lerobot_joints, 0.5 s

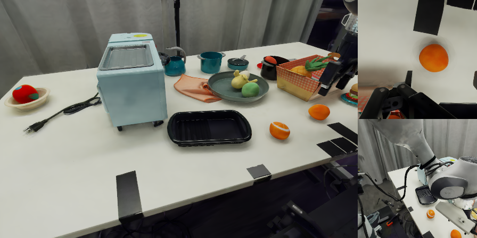R joints -10 3 -20 -146 4 150 -34, 393 -230 105, 1 0 -100, -1 100 0, 83. Camera 147 387 388, 73 -30 -62, -41 -91 -3
{"j1.pos": -10.4, "j2.pos": 2.6, "j3.pos": -19.7, "j4.pos": -146.3, "j5.pos": 3.7, "j6.pos": 149.9, "j7.pos": -33.5, "grip.pos": 94}

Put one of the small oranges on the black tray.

{"j1.pos": -12.0, "j2.pos": 14.1, "j3.pos": -16.6, "j4.pos": -145.0, "j5.pos": 13.6, "j6.pos": 159.0, "j7.pos": -41.2, "grip.pos": 93}
